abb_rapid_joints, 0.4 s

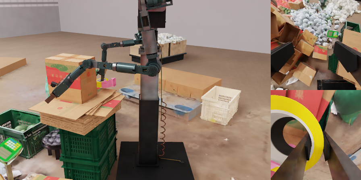R joints -91 70 75 -92 17 79 16, 428 -341 814, 11 -1 -99, -1 -100 1, 19. L joints -79 -89 103 -104 14 46 -19, 598 403 954, 75 -1 -67, 1 -100 3, 80. Torso joints 308. Base. Camera 115 1642 1452, 2 -94 -34, -100 -2 0
T_ROB_R: MoveAbsJ [-91.5,69.6,74.5,-91.7,17.0,78.9,15.8], vmax, fine, tool0;
T_ROB_R: g_MoveTo 18.6;
T_ROB_L: MoveAbsJ [-79.1,-89.3,103.1,-103.6,14.0,45.9,-18.9], vmax, fine, tool0;
T_ROB_L: g_MoveTo 80.0;
Set_torso [308.0];
Set_base [0.0,0.0,0.0];

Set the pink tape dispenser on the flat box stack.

T_ROB_R: MoveAbsJ [-91.7,70.6,73.9,-86.8,16.3,73.9,14.8], vmax, fine, tool0;
T_ROB_R: g_MoveTo 0.0;
